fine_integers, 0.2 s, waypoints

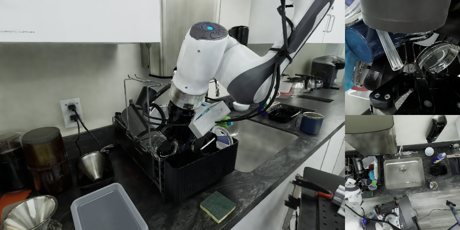R 562 130 173, 42 -22 -88, 13 97 -18, 9. Camera 246 554 446, 55 -76 -35, -81 -59 -1
56179,12954,17334,1183,26713,-2897,919

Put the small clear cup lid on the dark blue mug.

55300,12414,20707,812,26027,-2532,0
